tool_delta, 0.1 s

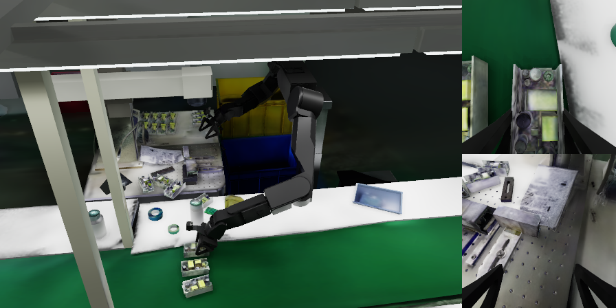R -141 1108 1813, -73 58 -36, -45 -1 89, 80. L -131 1217 1120, -55 83 -5, -9 0 100, 49. Camera 1210, 0 56 83, 100 0 0

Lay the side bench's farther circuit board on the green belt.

R500500500500500500501 L502497499501500499457
